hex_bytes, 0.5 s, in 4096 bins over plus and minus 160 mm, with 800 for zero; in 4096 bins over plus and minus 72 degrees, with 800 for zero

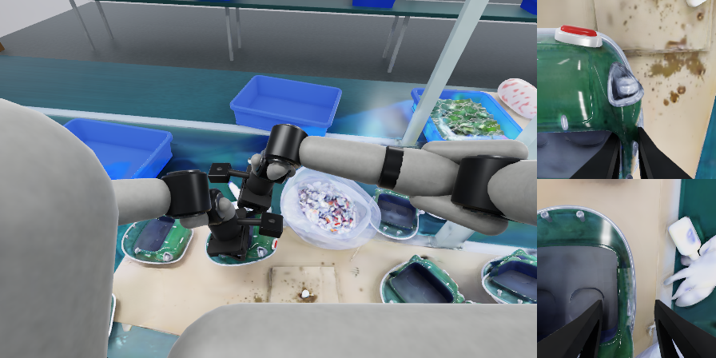R -50 509 399, -34 94 7, 10 -3 99, 41. L -58 526 282, 23 97 -7, -5 -6 -100, 13. Base. Camera 651, 0 72 70, 100 0 0

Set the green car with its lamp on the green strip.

8097EE94A8177F07ECFFF8028098027FF7FB7F9FFF800800800
